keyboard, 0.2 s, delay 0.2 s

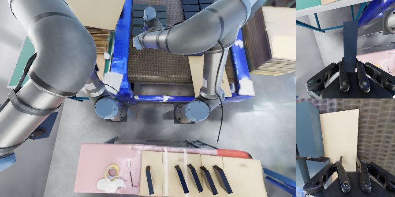R 9 769 697, 1 98 17, -3 17 -98, 51. L -613 570 -59, 0 100 1, 98 0 -19, 35. Camera 911, 0 98 22, 100 0 0

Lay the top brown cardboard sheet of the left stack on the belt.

R> r30 s11 x1 L> a19 r5 w53 q1 x35
